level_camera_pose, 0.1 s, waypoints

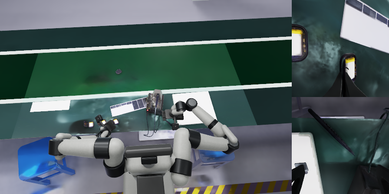R 167 1146 478, -2 100 2, -100 -2 -6, 89. L -256 1222 477, 13 71 70, 77 -51 38, 3. Camera 1268, -1 87 49, 100 1 0
R542787370498600502400498494089 L436805369513571570577449538003

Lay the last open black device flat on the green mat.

L435808369513570570577449537000
